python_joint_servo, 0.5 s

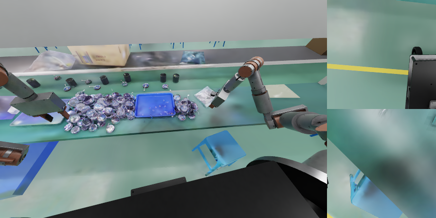R joints -71 47 100 -119 50 122 -13, 572 -446 209, 25 2 -97, 64 -75 15, 72. L joints -127 -59 109 -115 -56 130 -54, 580 447 280, 1 -3 -100, 0 -100 3, 72. Torso joints 564. Base. Head -11 52. Camera 154 -15 755, 61 -13 -78, -20 -98 0
right.servo_j([-1.233, 0.821, 1.738, -2.083, 0.875, 2.127, -0.234])
right.gripper.move(0.072)
left.servo_j([-2.225, -1.021, 1.902, -2.007, -0.985, 2.276, -0.942])
left.gripper.move(0.072)
torso.move(0.564)
base.move(0.000, 0.000, 0.000)
head.move(-0.200, 0.899)

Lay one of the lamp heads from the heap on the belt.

base.move(0.023, -0.008, 0.016)
